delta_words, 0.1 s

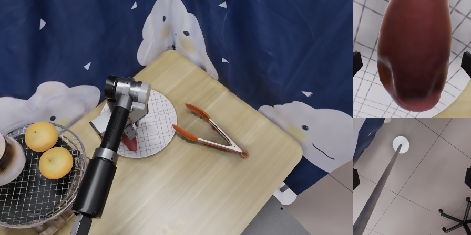R 429 611 522, 5 100 -3, 19 2 98, 82. L -157 824 372, -6 99 8, -77 1 -64, 78. Camera 868, 0 89 46, 100 0 0

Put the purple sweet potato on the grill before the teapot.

R right 0 tipaway 0 L down 5 cw 1 close 2
